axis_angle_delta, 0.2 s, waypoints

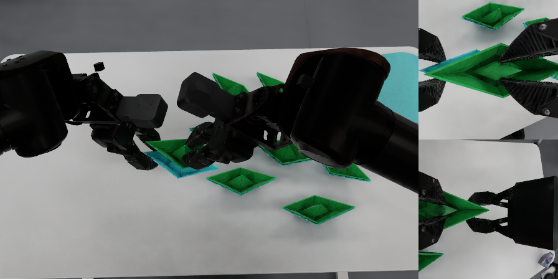R 424 45 203, 11 57 -81, 98 -20 0, 18. L 443 121 126, -9 -38 -92, -97 22 0, 21. Camera 152 1 857, 42 1 -91, 1 -100 0

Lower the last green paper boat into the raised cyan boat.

right position: 0.5 1.0 -1.7; rotation: -0.29 -0.93 -0.22 0.3; gripper: 1.4
left gripper: 1.8
